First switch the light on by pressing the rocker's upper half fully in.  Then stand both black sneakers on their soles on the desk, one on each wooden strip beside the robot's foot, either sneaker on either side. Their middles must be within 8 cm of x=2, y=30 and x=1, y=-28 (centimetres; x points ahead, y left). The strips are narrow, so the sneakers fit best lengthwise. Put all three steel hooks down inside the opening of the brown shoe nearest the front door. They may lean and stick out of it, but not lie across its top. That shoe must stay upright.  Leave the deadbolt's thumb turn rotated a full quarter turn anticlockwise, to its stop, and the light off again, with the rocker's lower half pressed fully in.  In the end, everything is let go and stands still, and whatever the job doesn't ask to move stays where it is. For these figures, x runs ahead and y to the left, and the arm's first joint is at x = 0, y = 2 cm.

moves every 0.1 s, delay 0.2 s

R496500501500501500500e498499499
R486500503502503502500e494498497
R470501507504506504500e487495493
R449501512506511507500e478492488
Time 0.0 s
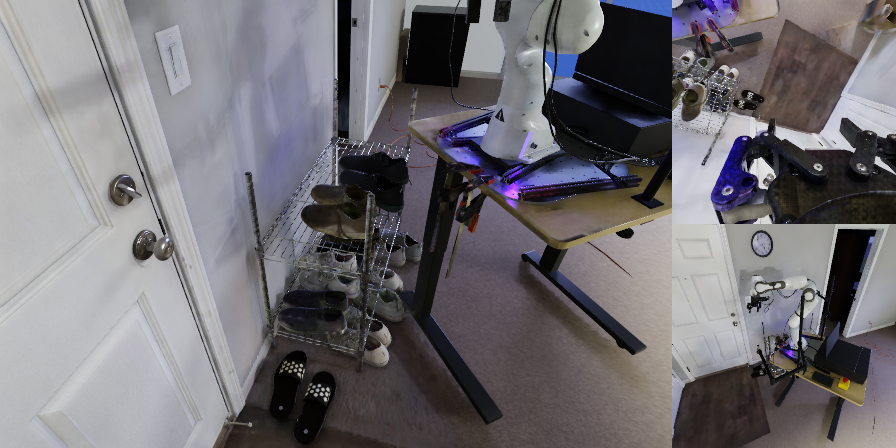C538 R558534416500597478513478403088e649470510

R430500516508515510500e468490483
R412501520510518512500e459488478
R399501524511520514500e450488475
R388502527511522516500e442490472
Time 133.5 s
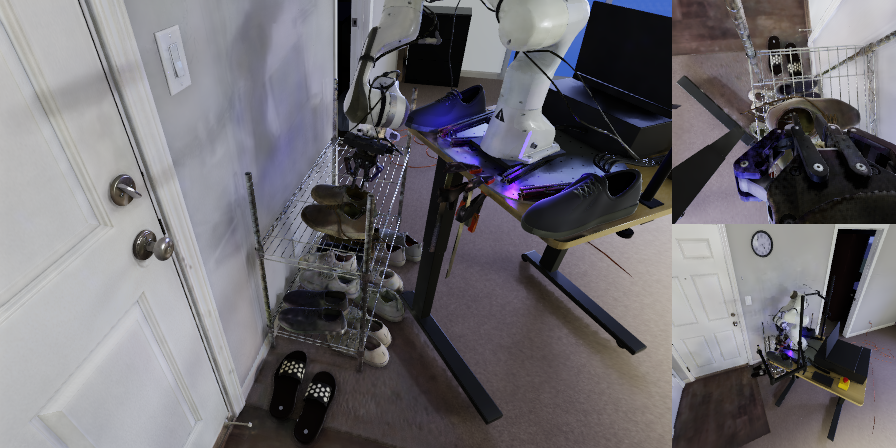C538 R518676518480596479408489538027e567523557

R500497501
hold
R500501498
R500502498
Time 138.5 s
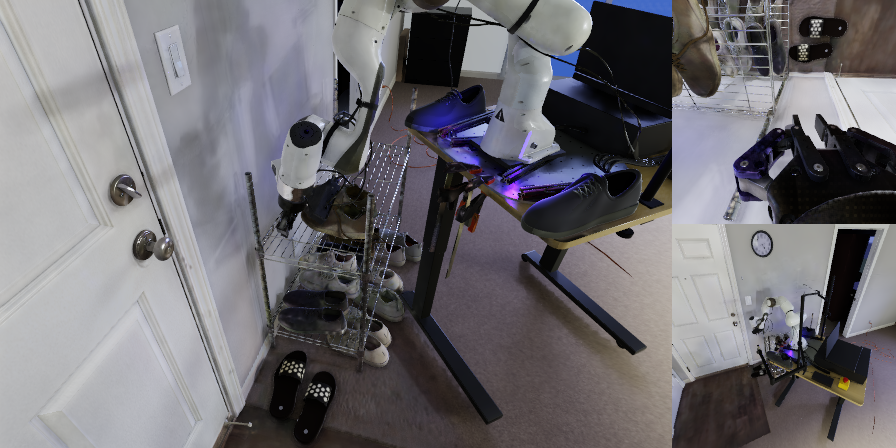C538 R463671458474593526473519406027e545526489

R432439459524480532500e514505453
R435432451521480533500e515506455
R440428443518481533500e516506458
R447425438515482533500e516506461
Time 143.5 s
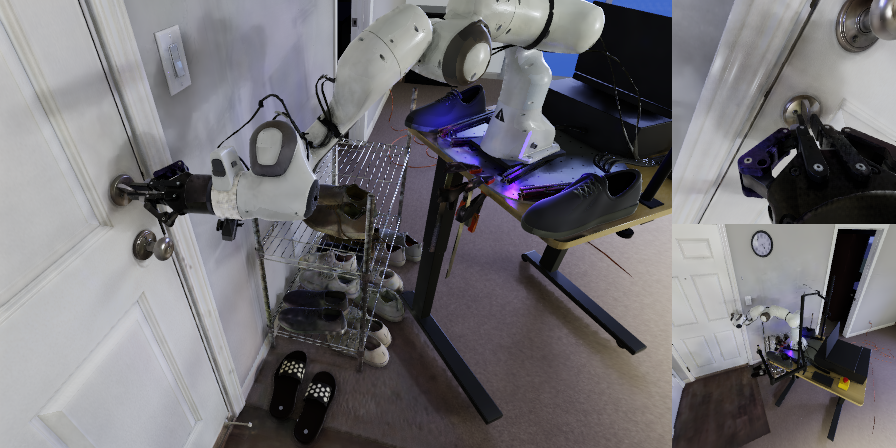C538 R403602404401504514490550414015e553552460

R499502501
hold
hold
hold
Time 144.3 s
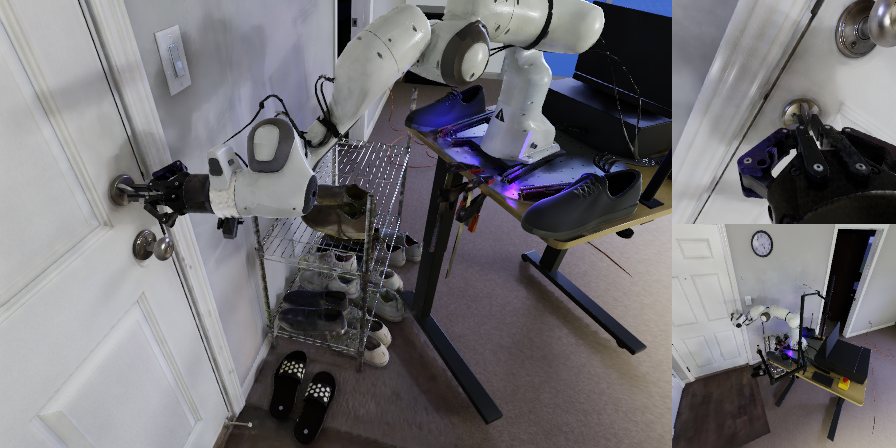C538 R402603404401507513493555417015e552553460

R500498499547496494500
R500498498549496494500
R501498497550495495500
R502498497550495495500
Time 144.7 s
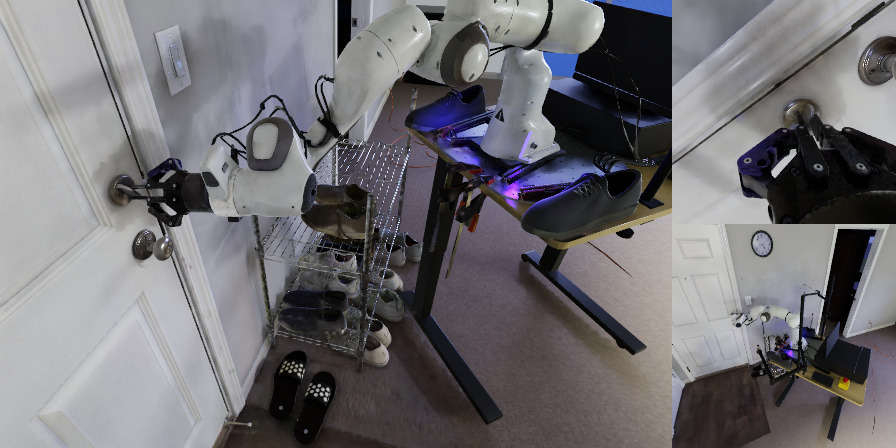C538 R402603405401509514500585447016e552553460

R502499497550495495500
R502499496550496494500
R502499496549496494500
R502499496549496495500
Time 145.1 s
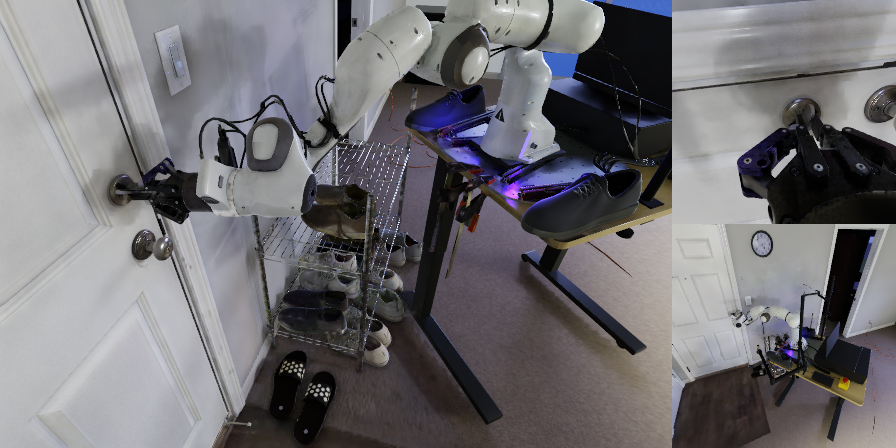C538 R402602405401508514508600495016e553554460

R502500496546496495500
R502500496543496495500
R502500496539496496500
R502501496537496496500
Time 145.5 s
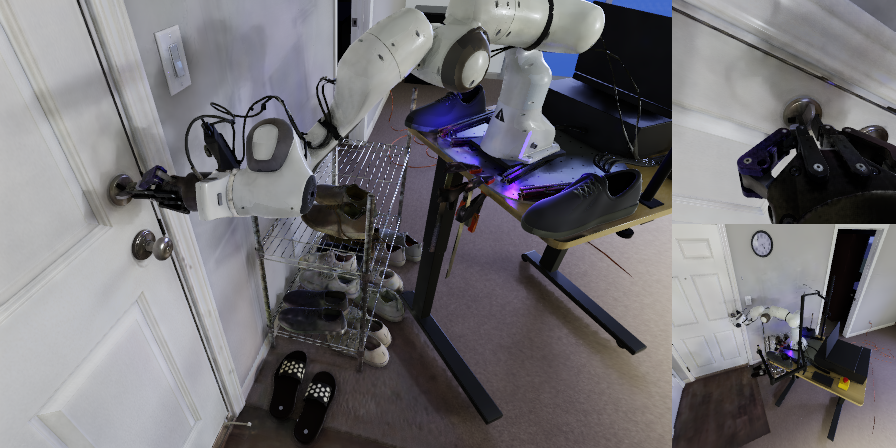C538 R402602405401509514514589543016e553555460

R502501496533496497500
R502501496530497497500
R502501496527497497500
R502501496525497497500
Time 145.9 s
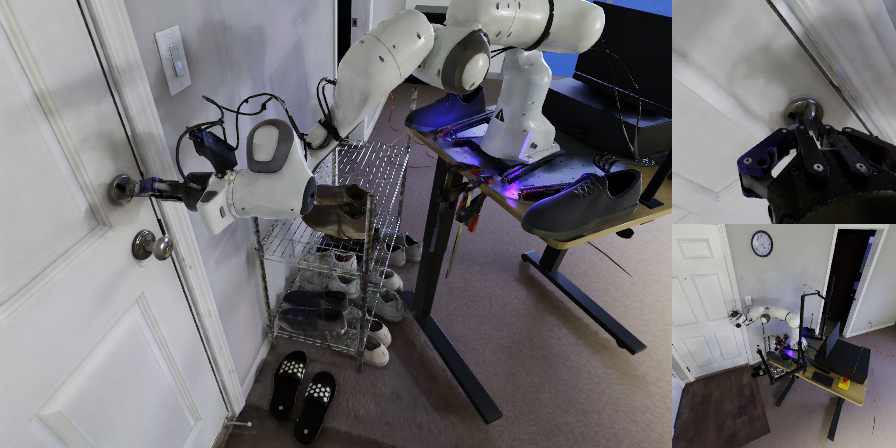C538 R402602405401508514516566573016e553555460

R502501496525497497500
R500500500500500500500
R500500500500500500500
hold
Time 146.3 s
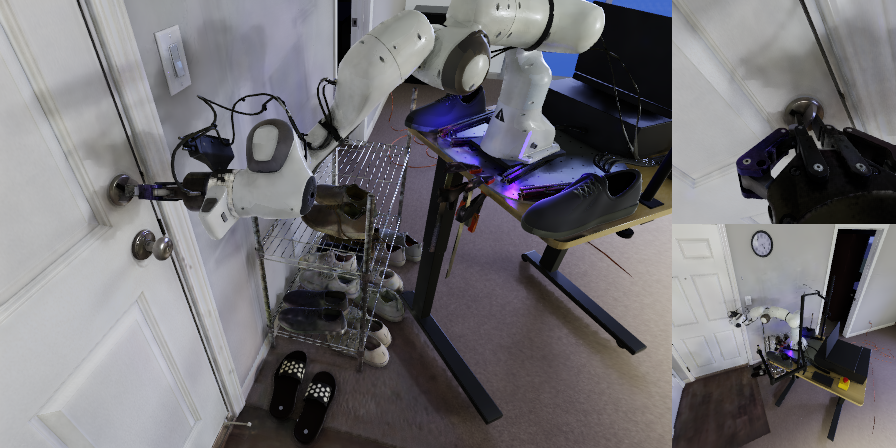C538 R402602405401509514517552584018e553555459

hold
hold
R501500500501500501511
R503500500501500501511
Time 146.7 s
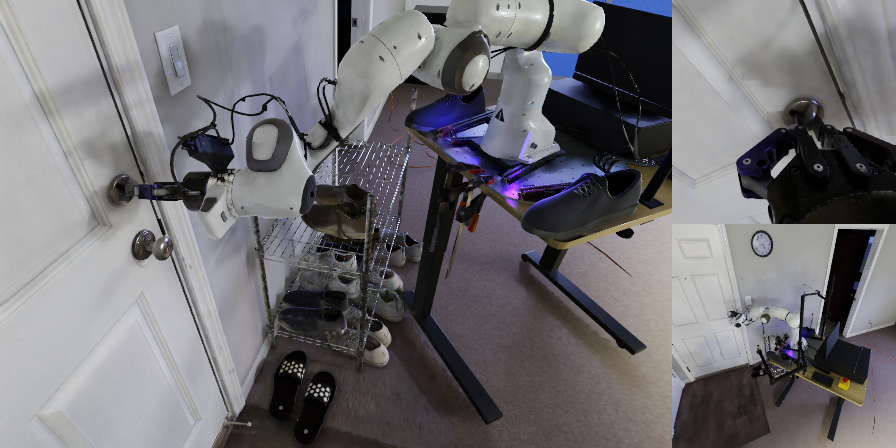C538 R402602405402509515517553583018e553555459

R518498497500500501510
R533496494
R534494495
R542484503498501500500
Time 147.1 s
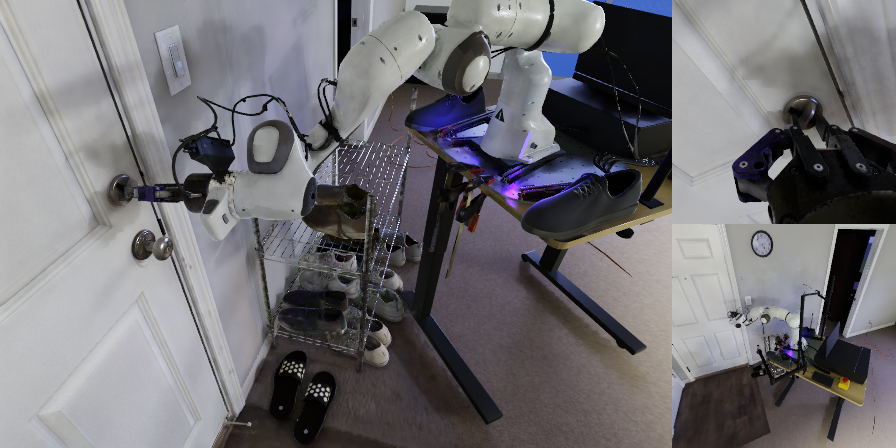C538 R404604403401510514517552584029e554552458

R547478512497501500500
R544478518496502500500
R541474530494502498492
R538471540491502497492
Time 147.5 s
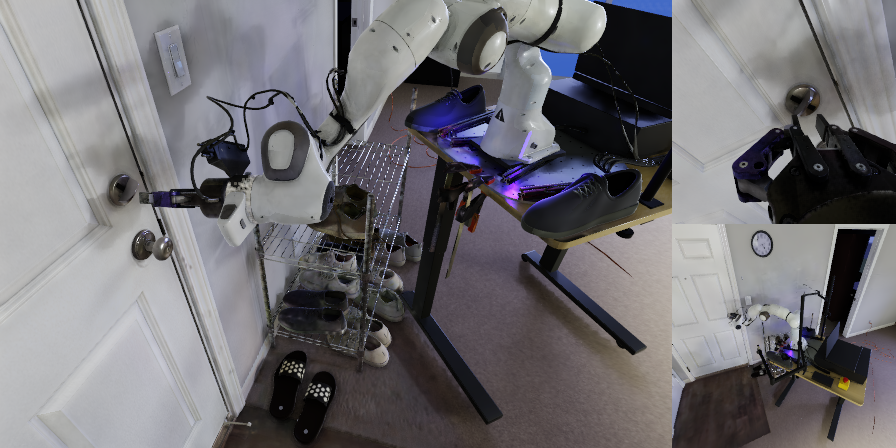C538 R411603401401510514517553583029e557541454

R536470546490502497494
R534468549489502496494
R535470549488502495494
R534471548487501494495
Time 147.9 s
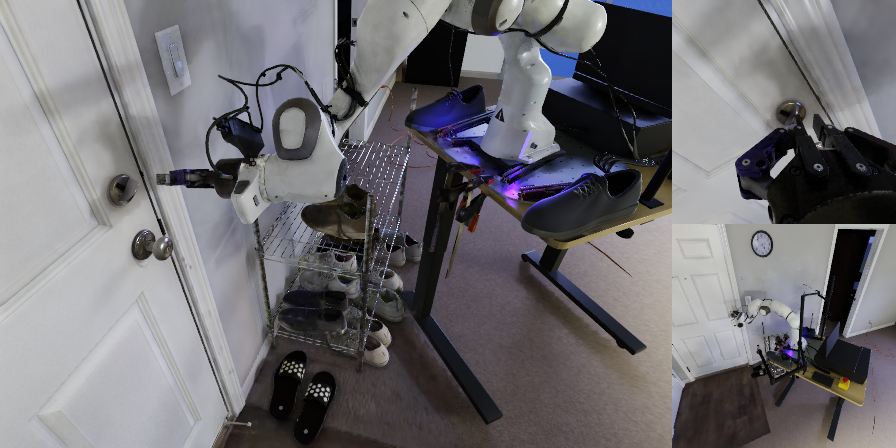C538 R417597410402513516521558579021e560524455

R534471548486501494494
R533471548486501494494
R533471547486501494495
R532471546486501495495
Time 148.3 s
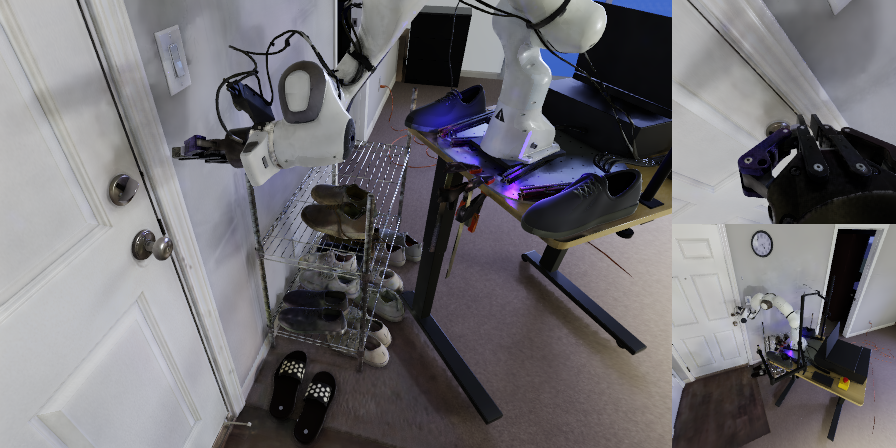C538 R422591423404520517526565571011e563509461

R531471546487501495495
R530471545487501496500
R524466550488500496500
R518461555488500496500
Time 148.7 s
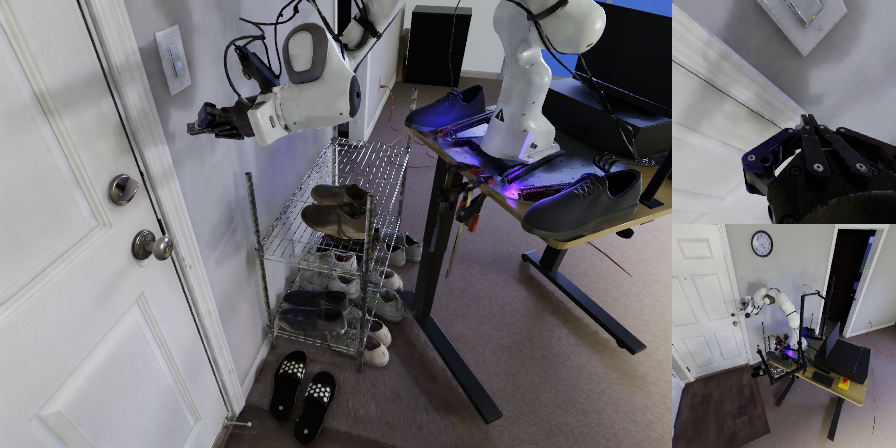C538 R426584436405528517532571562004e567497469

R506456558491500497500
R495454558494500499490
R498466539496500500497
R502481519
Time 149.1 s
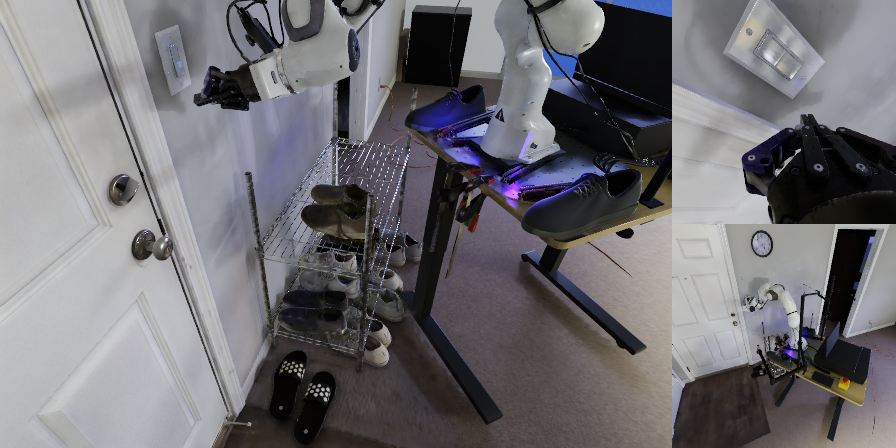C538 R426573452407534515536575555003e571489477

R506492501
R507497494
R507498494
R507498495
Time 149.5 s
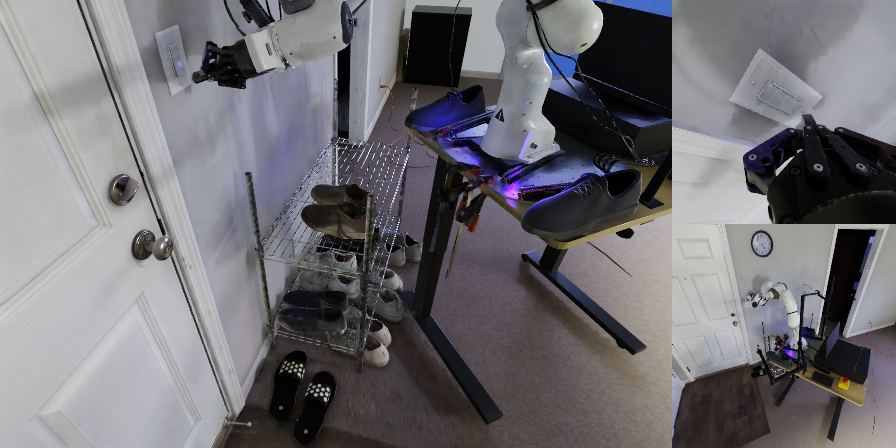C538 R424567461407535515537577552000e572486481

R506498497
R506497499
R505497501
R504496502
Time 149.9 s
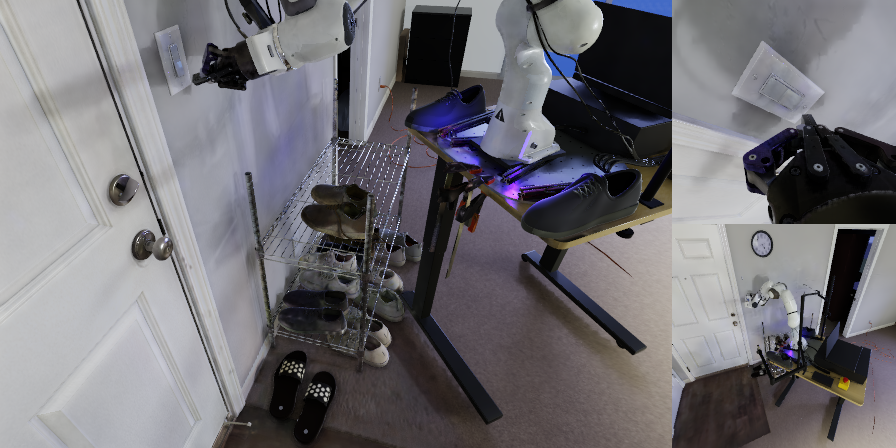C538 R424568459407535514536576554000e573486481

R503497502
R501498502
hold
hold
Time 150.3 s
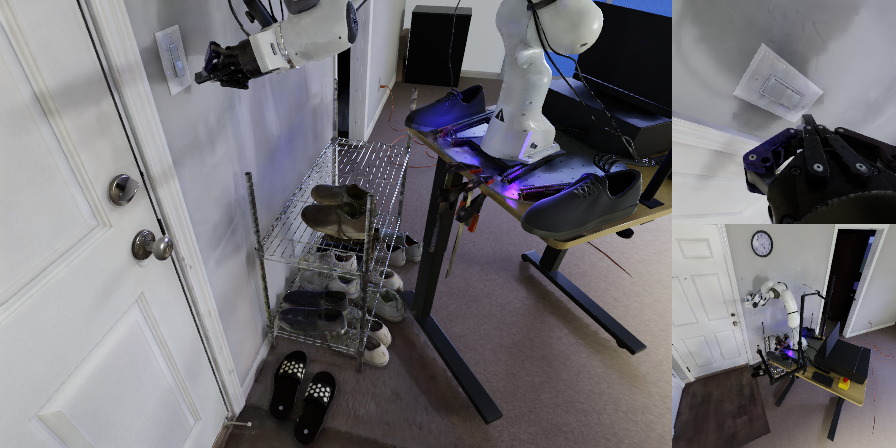C538 R426567459407535513536577553000e574485482

hold
hold
hold
hold
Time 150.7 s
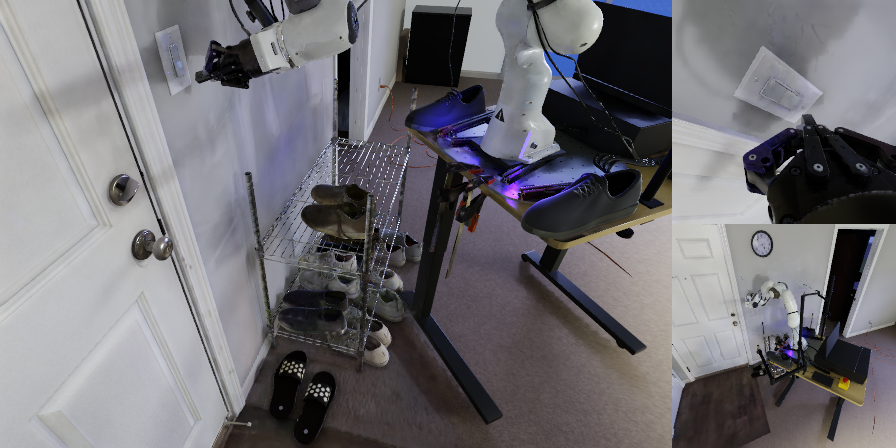C538 R426567459407534514536577553000e574484482

R496500500
R493500501
R491500501
R488500502
R486499503
R484500503
R482501504
R481503503
R482504503
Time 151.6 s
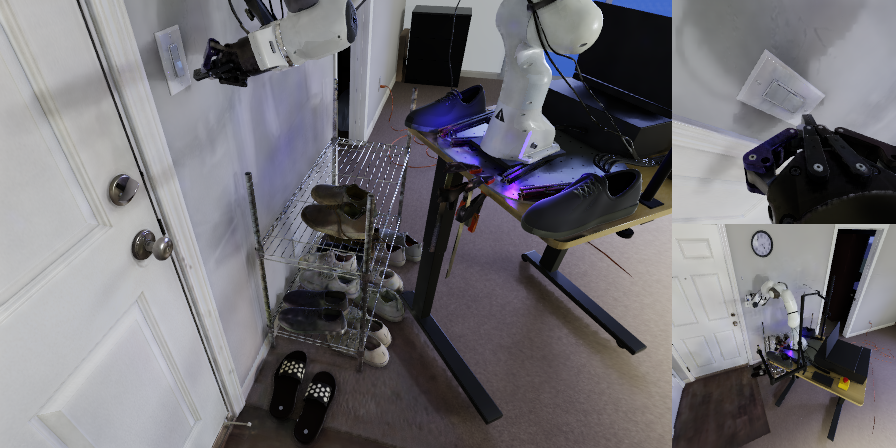C538 R425565460407533514535577553000e574485482

R481505502
R481505502
R482505502
R482505502
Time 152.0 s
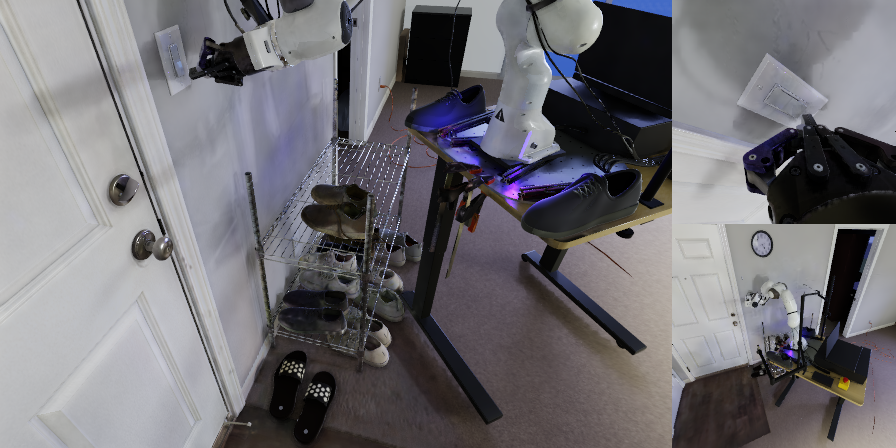C538 R422565461406532515535578553000e572486482

R482505501500498497500
R482505501500498497500
R482505501500498497500
R482505502500498497500
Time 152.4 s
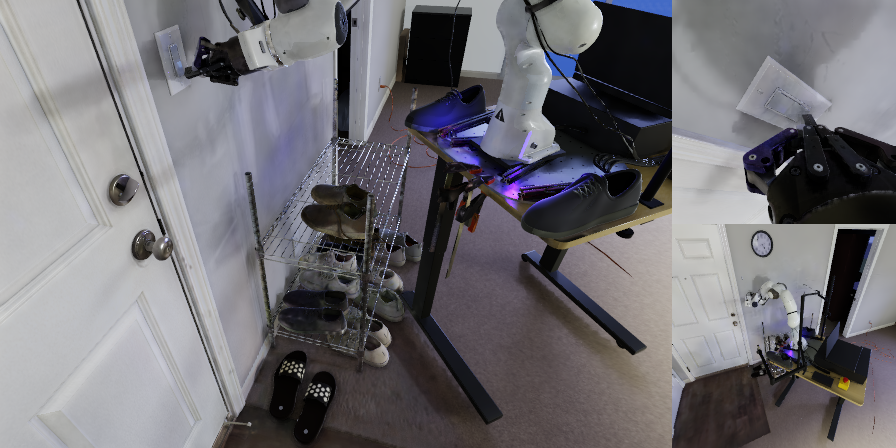C538 R419565462406531515535578552000e570487482

R483506501500498497500
R482506501500499497500
R482506501501499497500
R482505502501499497500
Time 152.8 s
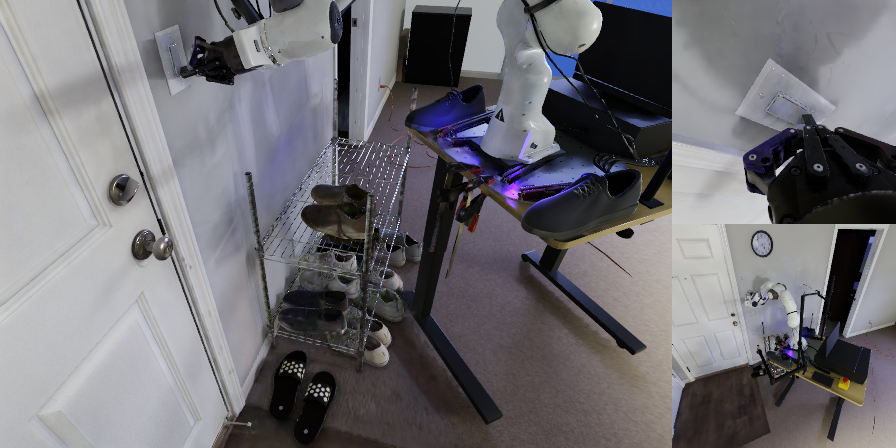C538 R417565462406532515534578552000e569489482

R479505503
R476505504
R500500500500500500500
hold
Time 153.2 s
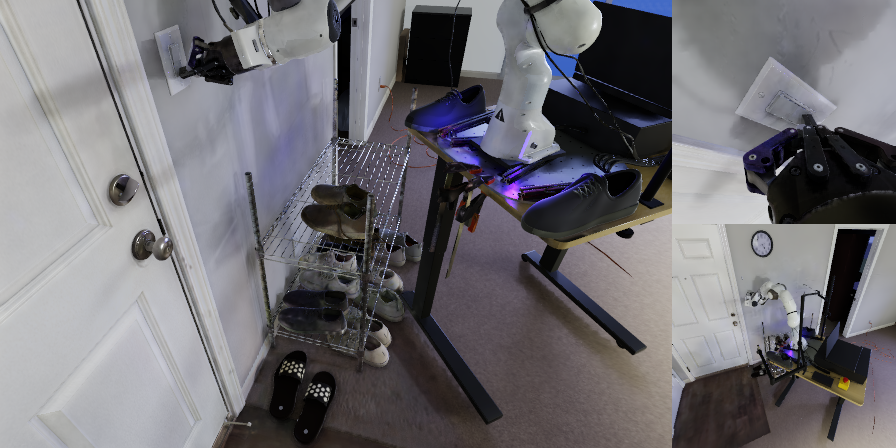C538 R417565462407533514535577553000e568489482

hold
hold
hold
hold
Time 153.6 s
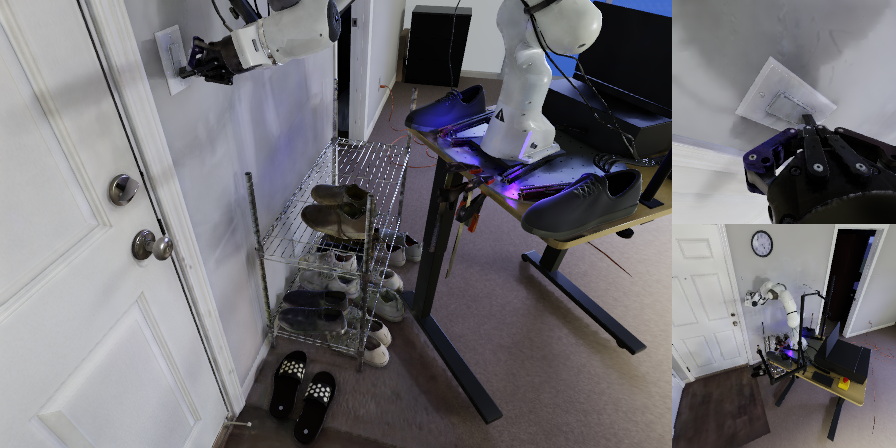C538 R417565462406532514535578553000e569489482

R515500496500500499514
R529499492500500499505
R536498491
R543490490500500500532
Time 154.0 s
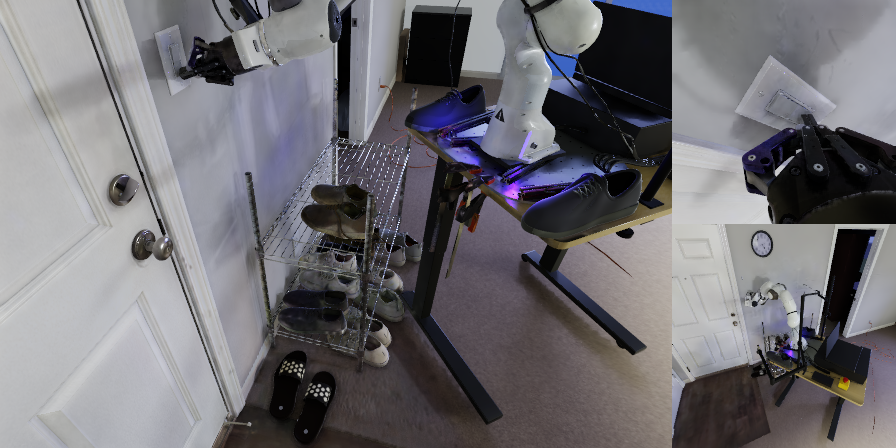C538 R418566461407533514535577553007e569488482

R545485492500500500539
R544483494500500500536
R534486498500500500526
R529488500500501500540
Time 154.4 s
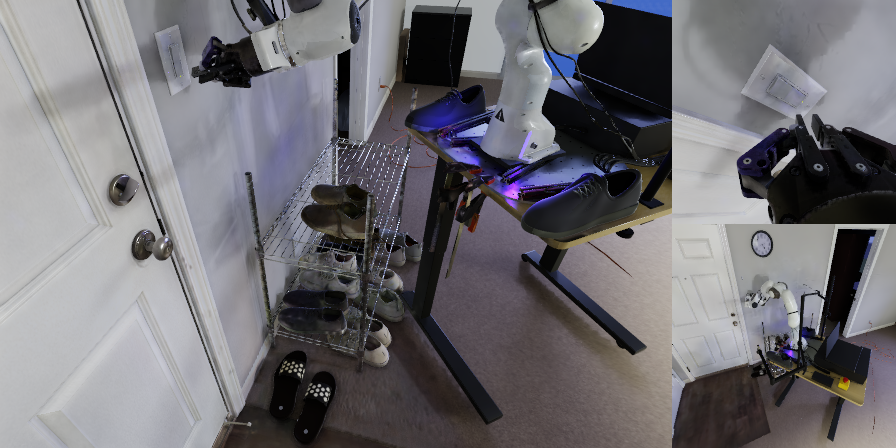C538 R428564457406533514535577553022e576483481

R524489501500501500540
R522491500500501499540
R519491499500501499533
R517492499500501499524
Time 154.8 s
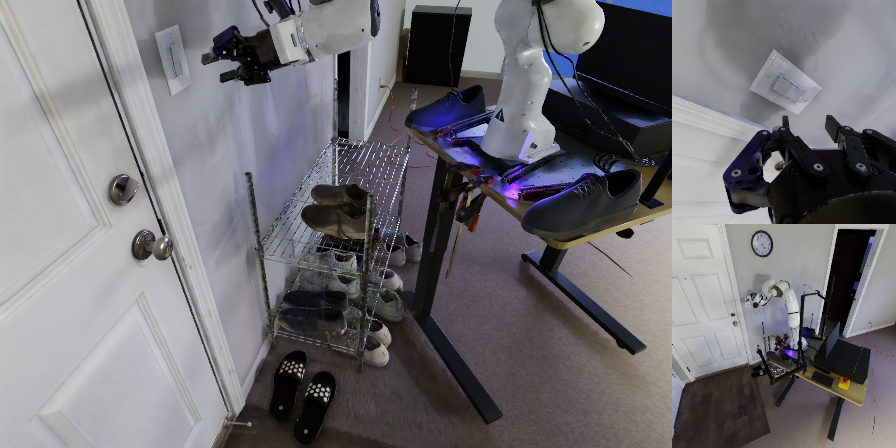C538 R436561456406532514534578553059e582478483

R514492499501501499515
R513493500501501499505
R512494500
R512494500
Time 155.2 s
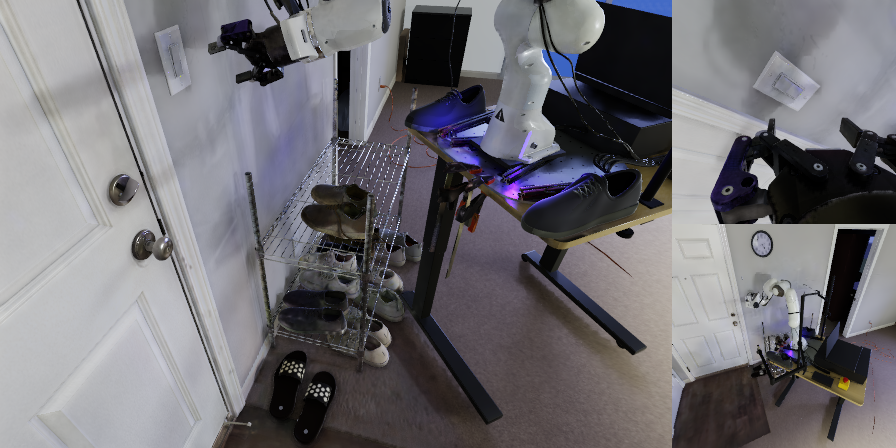C538 R440559455406532513534578553088e586476484

R509494500
R507495501
R504496501
R503497502
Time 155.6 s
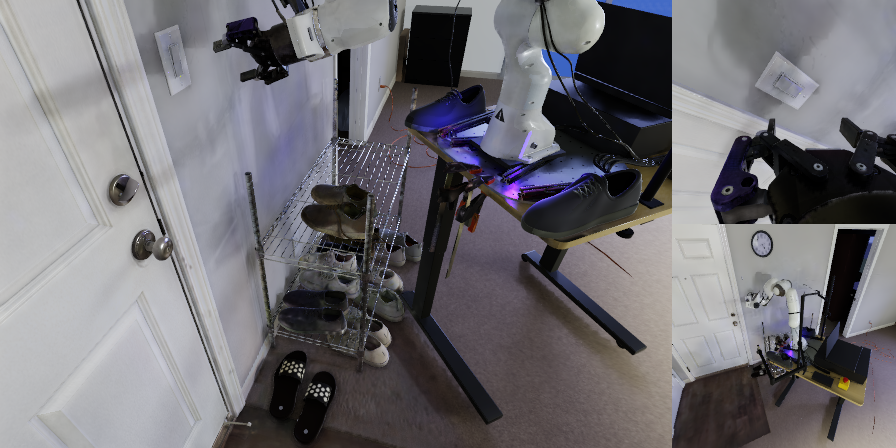C538 R442558454406532513534578553088e588475485

R502498501
R502498501
R501498501
R501498500
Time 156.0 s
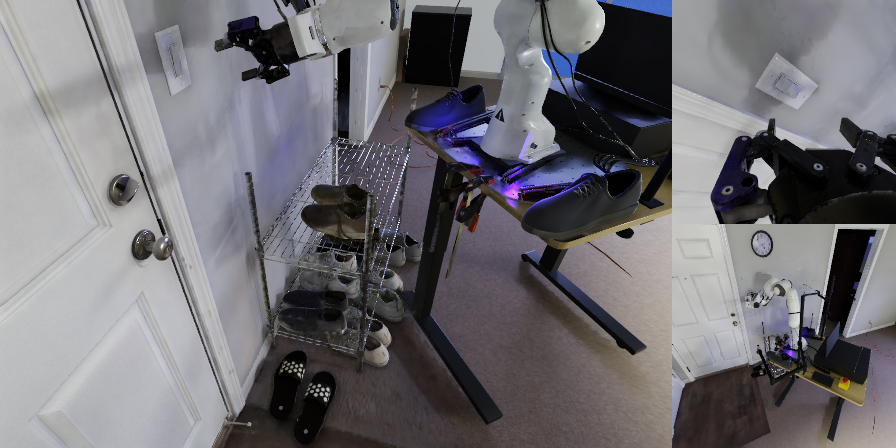C538 R443558455406532513534578553088e589475485

hold
hold
hold
hold
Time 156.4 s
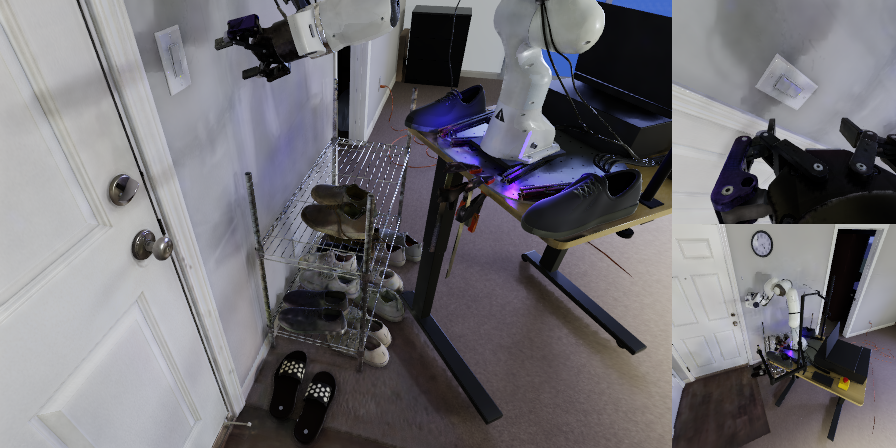C538 R443557454407533514535577553088e589474486

hold
hold
hold
hold
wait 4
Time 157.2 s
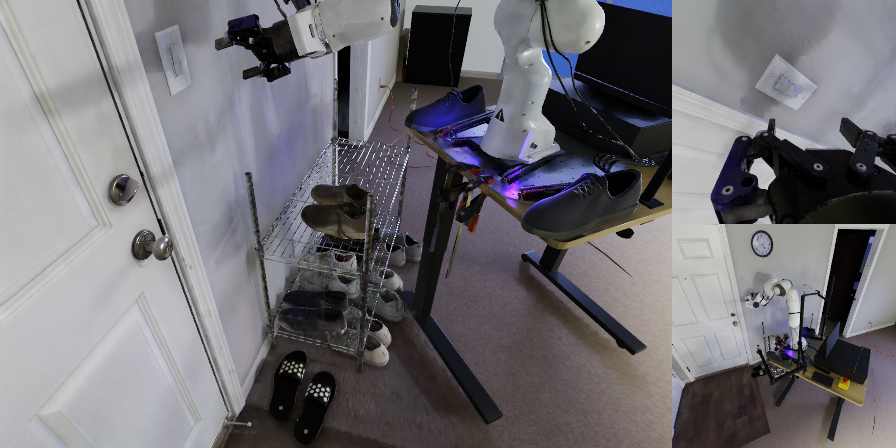C538 R443558455407533514535577553088e589474486

hold
hold
hold
hold
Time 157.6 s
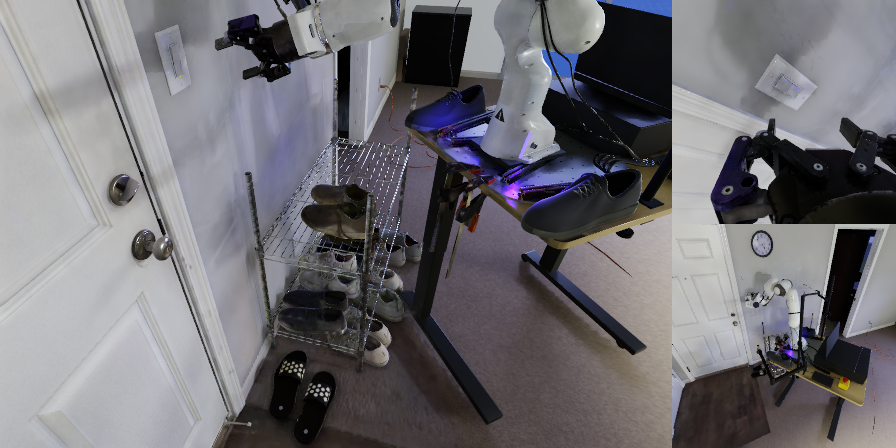C538 R443558455407533514535577553088e589474486

done
